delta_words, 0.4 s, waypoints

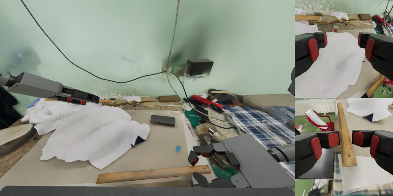R 198 530 179, -87 50 2, 2 1 100, 3. L -348 362 481, 49 70 52, 87 -34 -36, 106. Base. Camera 608, 0 58 82, 100 0 0

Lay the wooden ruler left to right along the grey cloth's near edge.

R right 1 down 18 away 2 tipright 4 close 3 L right 0 B500500500
